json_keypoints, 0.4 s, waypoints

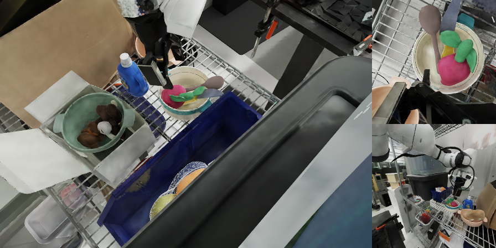R 742 -70 116, -13 22 -97, 85 53 0, 70. Camera 938 208 546, -28 -35 -89, -76 65 -1
{"arm": {"points": [758.5, -96.2, 232.3, 704.1, -93.8, 116.3, 780.5, -46.5, 116.2]}}

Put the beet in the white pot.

{"arm": {"points": [735.9, -100.7, 333.4, 680.6, -97.6, 217.9, 757.3, -51.0, 217.3]}}
